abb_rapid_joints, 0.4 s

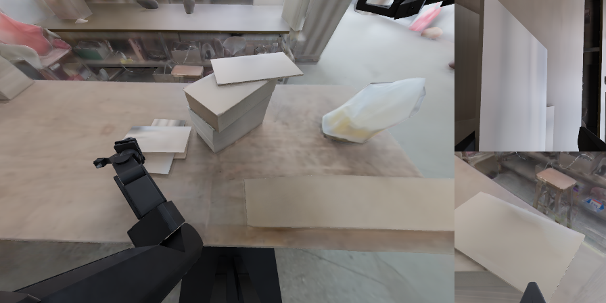R joints -67 61 45 -93 -89 18 49, 634 -273 452, 65 65 -39, 70 -71 -1, 0. L joints 8 8 39 101 60 31 -21, 521 433 60, 80 45 -41, 44 3 90, 61. Torso joints 42. Base. Camera 218 24 526, 50 0 -86, 0 -100 0
T_ROB_R: MoveAbsJ [-67.4,61.5,45.4,-92.7,-88.6,17.9,49.0], vmax, fine, tool0;
T_ROB_R: g_MoveTo 0.0;
T_ROB_L: MoveAbsJ [7.6,8.3,39.4,100.9,60.3,31.4,-20.9], vmax, fine, tool0;
T_ROB_L: g_MoveTo 60.5;
Set_torso [42.0];
Set_base [0.0,0.0,0.0];

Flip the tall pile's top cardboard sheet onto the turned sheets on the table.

T_ROB_L: MoveAbsJ [5.8,5.4,35.3,104.2,58.9,39.1,-22.0], vmax, fine, tool0;
T_ROB_L: g_MoveTo 76.8;
